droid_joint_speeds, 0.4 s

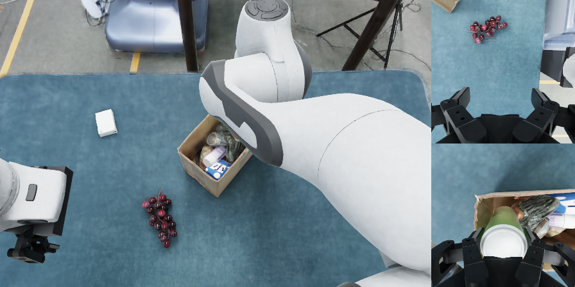R joints 5 25 9 -102 -4 127 101, 636 -104 184, 0 0 -100, -76 65 0, 54. L joints 0 -41 1 -153 -1 112 44, 329 248 319, -1 -2 -100, -100 -3 1, 85. Camera 243 -35 885, 39 1 -92, 3 -100 0

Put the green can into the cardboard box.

[0.00, -0.01, 0.00, -0.01, 0.00, 0.01, 0.00, 0.75, 0.00, 0.03, 0.01, 0.01, 0.00, 0.02, 0.02, 0.00]
